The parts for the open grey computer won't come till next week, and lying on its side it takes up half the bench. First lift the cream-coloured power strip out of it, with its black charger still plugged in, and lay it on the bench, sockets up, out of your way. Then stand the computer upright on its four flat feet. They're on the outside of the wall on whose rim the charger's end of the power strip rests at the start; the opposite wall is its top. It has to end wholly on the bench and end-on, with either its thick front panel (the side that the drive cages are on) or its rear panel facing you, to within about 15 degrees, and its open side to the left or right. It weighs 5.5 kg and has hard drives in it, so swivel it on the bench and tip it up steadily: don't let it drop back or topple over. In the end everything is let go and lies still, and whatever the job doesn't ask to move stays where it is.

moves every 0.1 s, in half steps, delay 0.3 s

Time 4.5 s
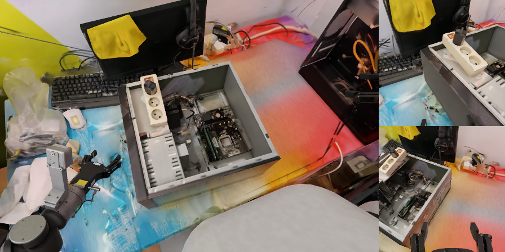C563 R605605331442558557572503569070e649615230 L443655305520551584597498478070e452651177

L517490527503496499500
L515492526504494500500
L520492525504494500500e505510519
L518494525503494499500e502508520
L518494525503494499500
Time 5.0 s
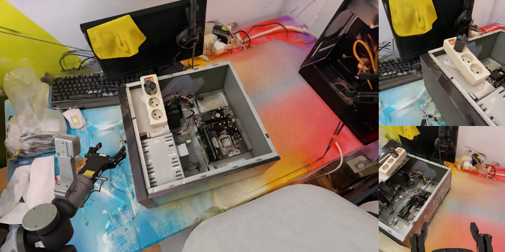C563 R605605331442558557572503569070e649615230 L446654312517550585598498481070e453654184

L520492525503492499500
L520490525503492499500
L520490525503492497500
L517492527505488498500
L519492527504486500500
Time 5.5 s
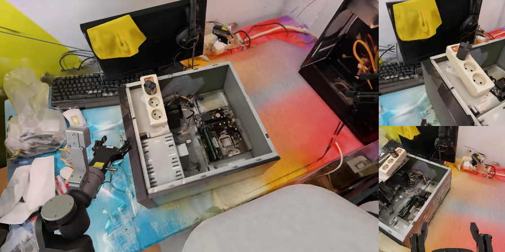C563 R605605331442558557572503569070e649615230 L449653318511548587599498489070e457657189

L522492526503488499500e529514529
L522490526503488497500e527512529
L520492525503488497500
L524494525503490497500
L522494526503488499500
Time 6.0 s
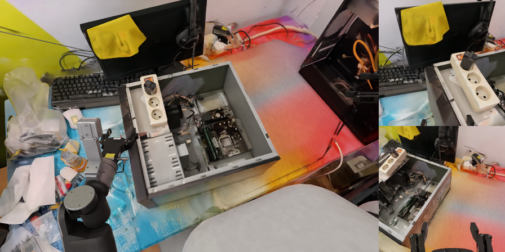C563 R605605331442558557572503569070e649615230 L452651324501546589600498501070e465661196

L521496524503488499500
L522496524501490498500
L522498524499492497500
L523496527501492498500e517502531
L522496526500490500500e513500527
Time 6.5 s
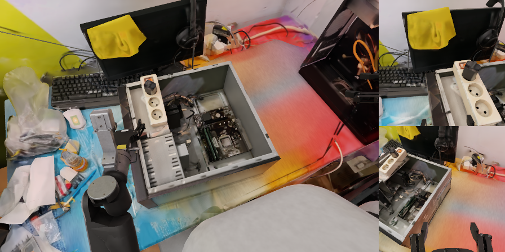C563 R605605331442558557572503569070e649615230 L456650330491544589599497512070e474664204

L522498524498494499500
L525498523498496499500
L522500524498494499500
L525502523496494498500
L525502523496496498500e501496533
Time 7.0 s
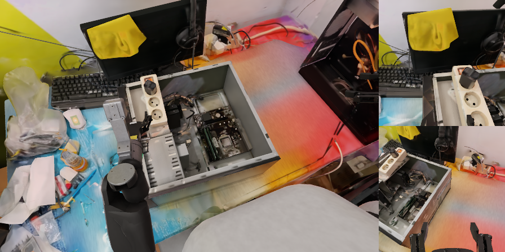C563 R605605331442558557572503569070e649615230 L461649336484545588598497520070e479664211

L523500523496496500500e491496531
L518500520495498502500
L520500519496498500500
L517500516
L516502513496500498500e490496520
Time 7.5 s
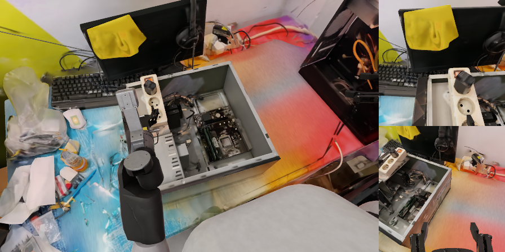C563 R605605331442558557572503569070e649615230 L466650341479548585597498525070e482664218

L514504512494500500500e482496523
L510502513
L512502512496502500500
L511502509
L509500510498500499500e485496515
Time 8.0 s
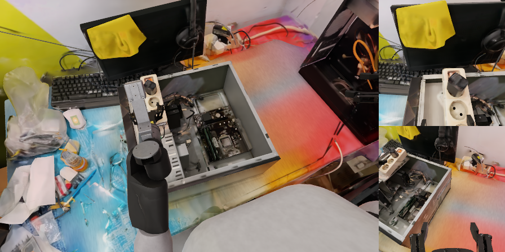C563 R605605331442558557572503569070e649615230 L469651344478551583596498526070e482662224

L508502508496500500500e479496515
L505500509
L508500508
L508502506498500499500
L508500508e481496514
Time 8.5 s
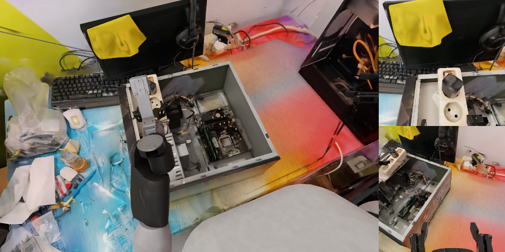C563 R605605331442558557572503569070e649615230 L472651347479554582597499526070e481661227

L508500508497500501500e474494515
L501500507
L506500507497502501500
L507502505
L506500507496500498500e481494516
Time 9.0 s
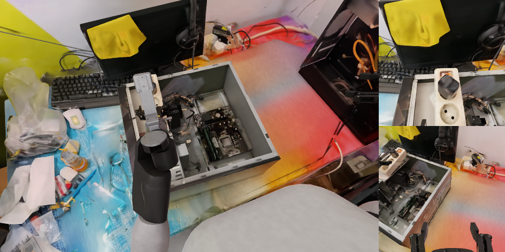C563 R605605331442558557572503569070e649615230 L474652348479555581597499526070e478661230

L508502508e473492517
L500498506
hold
hold
hold
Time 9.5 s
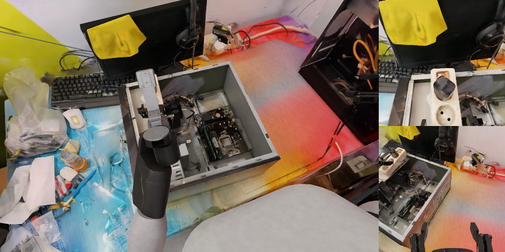C563 R605605331442558557572503569070e649615230 L475652349480557579597499525070e475659233

hold
L498506506
L498512510
L496516509
L497514507e461492505
L495512507e453488509
L491506505
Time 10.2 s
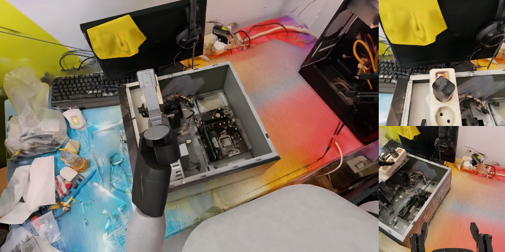C563 R605605331442558557572503569070e649615230 L475654351480557579597499525070e474659233

L498506506
L500508506
L497508507e466488510
L497508507e461486510
L493504506
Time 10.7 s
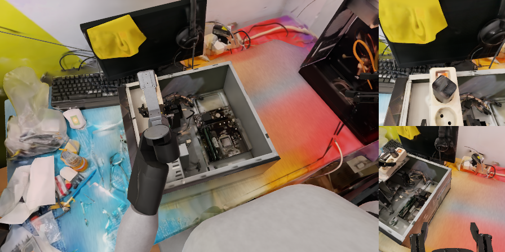C563 R605605331442558557572503569070e649615230 L475656352480557579597499525070e467658234

L498506506
L498506506
L498506506e482492508
L498506506e480490507
L496504505
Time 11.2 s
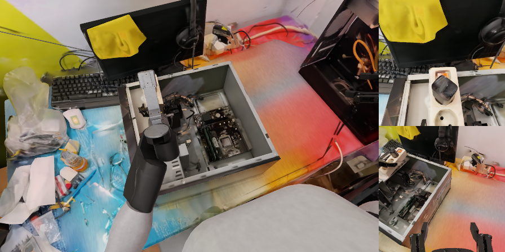C563 R605605331442558557572503569070e649615230 L474658354480557579597499525070e462656235

L498504504
L500506504
L500508506
L498506506
L499502502499500502460
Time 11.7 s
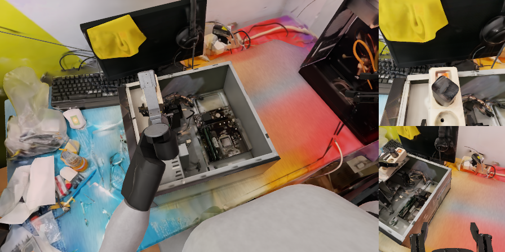C563 R605605331442558557572503569070e649615230 L474660355480557579597500525070e459654236

L500500500499498502460
L500500500500500500460e492496503
L502500501500500500460e490496502
L500500500500500500460
hold
